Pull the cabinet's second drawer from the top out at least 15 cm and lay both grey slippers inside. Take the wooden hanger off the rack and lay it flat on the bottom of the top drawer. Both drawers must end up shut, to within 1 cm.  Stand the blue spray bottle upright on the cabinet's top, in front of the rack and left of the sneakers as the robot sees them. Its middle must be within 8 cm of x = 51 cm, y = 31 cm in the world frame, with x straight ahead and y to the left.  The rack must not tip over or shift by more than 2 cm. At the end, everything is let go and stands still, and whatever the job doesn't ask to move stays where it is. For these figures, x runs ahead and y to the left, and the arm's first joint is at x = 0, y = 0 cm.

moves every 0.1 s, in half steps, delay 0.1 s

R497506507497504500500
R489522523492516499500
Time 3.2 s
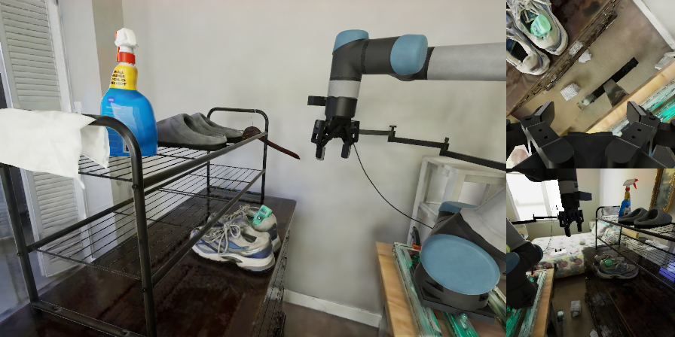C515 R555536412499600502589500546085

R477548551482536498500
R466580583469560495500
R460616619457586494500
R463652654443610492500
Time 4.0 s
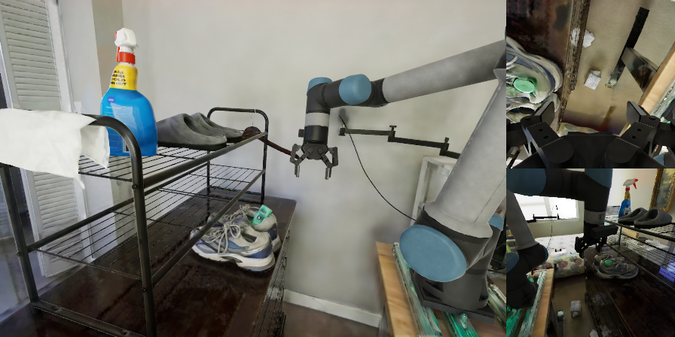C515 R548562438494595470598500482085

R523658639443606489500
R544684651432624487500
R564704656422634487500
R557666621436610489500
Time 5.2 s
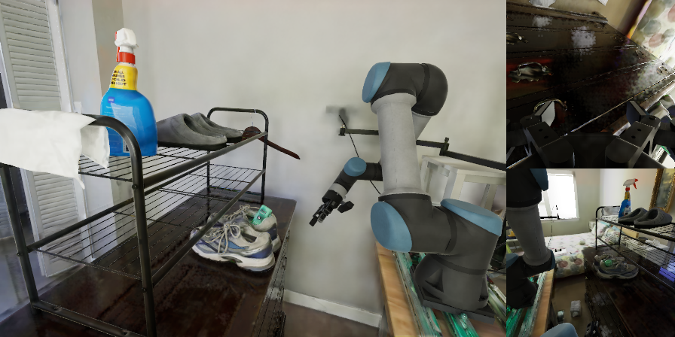C515 R571625482433555449502433426085

R564604528448566503500
R543568516465544503500
R525540507478526501500
R512520503488514501500
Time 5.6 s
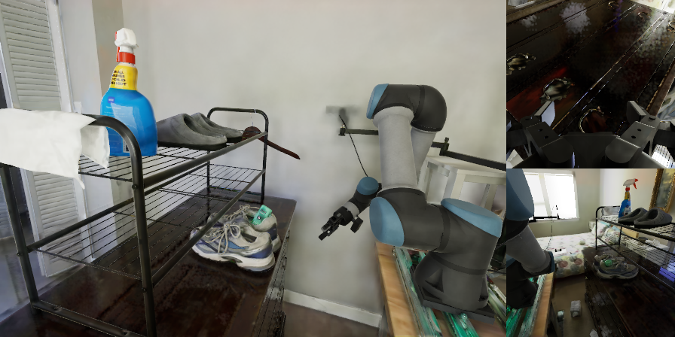C515 R579637485421545459485420442085

R504510499493506500500
R500504497
R500502497
hold
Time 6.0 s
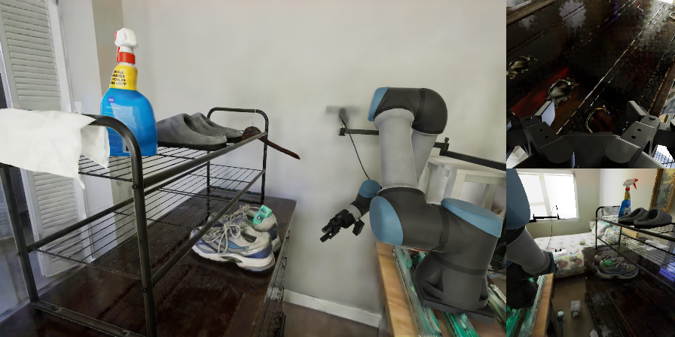C515 R579638486420544460483418445085

hold
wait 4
R487516507499498498500
R454556518495490496500
R407612527489480491500
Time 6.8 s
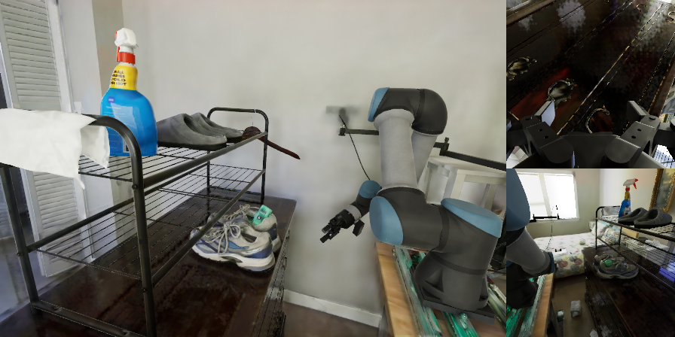C515 R579639486420543459483418446085

R353670529483470487500
R369650520486474488500
R343678504485470486500
R339682485485470486500
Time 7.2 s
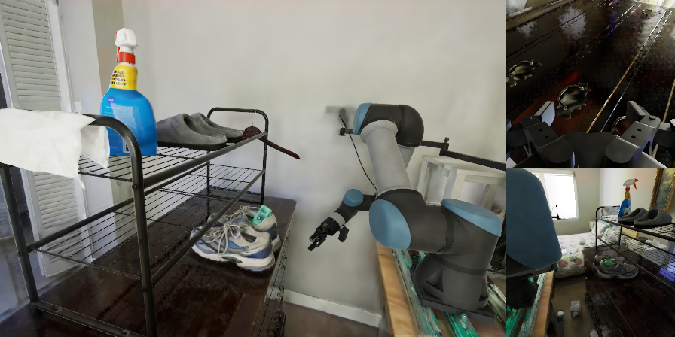C515 R564656489427544448485415449085

R356664477488474487500
R392622476490480490500
R430578481495488493500
R461542486498494497500
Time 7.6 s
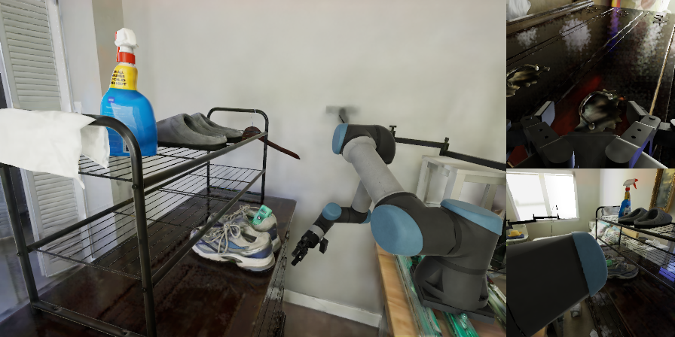C515 R549674487435545439486413452085

R480520492
R489510495
R493504497
R496502498
